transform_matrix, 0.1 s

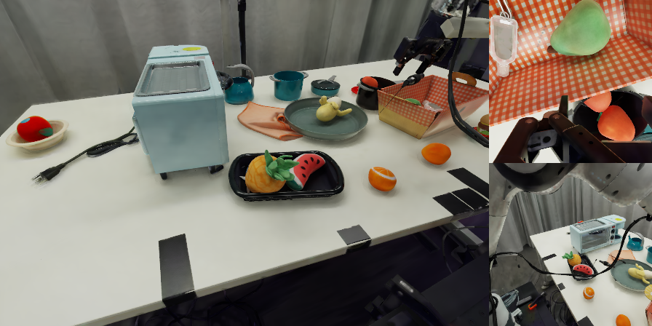R 621 -361 136, 24 1 -97, 27 96 8, 75. Camera 147 387 388, 73 -30 -62, -41 -91 -3
matrix: -0.931 0.271 0.243 0.621 0.283 0.959 0.012 -0.361 -0.229 0.080 -0.970 0.136; gripper: 0.075

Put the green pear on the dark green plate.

matrix: -0.830 0.470 0.300 0.582 0.508 0.859 0.061 -0.359 -0.229 0.204 -0.952 0.136; gripper: 0.082
